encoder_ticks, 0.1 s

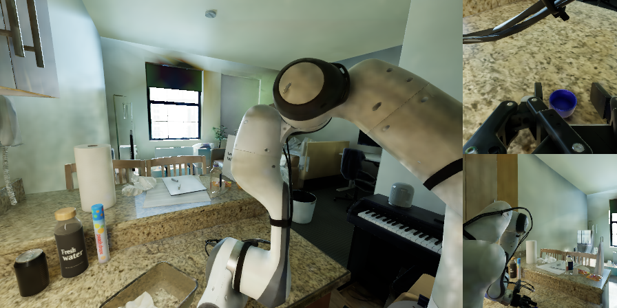R joints 22 50 17 -126 -96 101 -5, 456 106 24, 60 -71 -38, -76 -65 1, 56. Camera -10 465 540, 85 -49 -19, -49 -87 3
2297,2617,2245,613,954,3195,1986,56

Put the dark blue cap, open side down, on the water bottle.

2295,2640,2242,630,935,3202,1995,56
